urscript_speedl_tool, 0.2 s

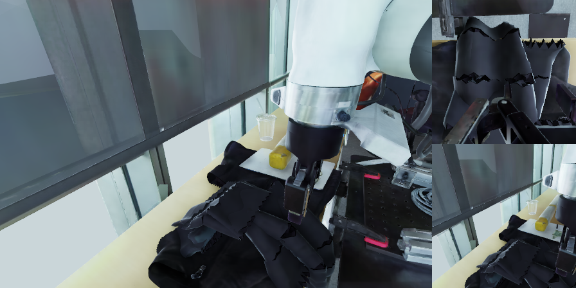R 125 266 291, -5 100 3, -55 0 -84, 55. Camera 444, -4 41 91, 100 9 0

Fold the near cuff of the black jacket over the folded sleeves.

speedl(in_tool([0.016, 0.004, 0.023, 0.00, 0.00, 0.00]), a=5)
rq_move(96)
